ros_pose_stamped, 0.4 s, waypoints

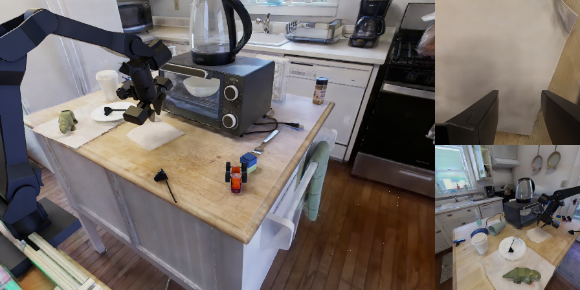R 419 -1 75, 30 17 -94, 94 11 32, 29. Camera -83 -542 419, 71 44 -55, 51 -86 -2
pose: {position: {x: 0.4188, y: -0.0006, z: 0.0753}, orientation: {x: 0.648, y: 0.741, z: 0.164, w: 0.060}}
gripper: {position: 0.0294}

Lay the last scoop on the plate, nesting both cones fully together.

pose: {position: {x: 0.3335, y: -0.1402, z: 0.0700}, orientation: {x: 0.769, y: 0.618, z: 0.156, w: 0.053}}
gripper: {position: 0.0302}
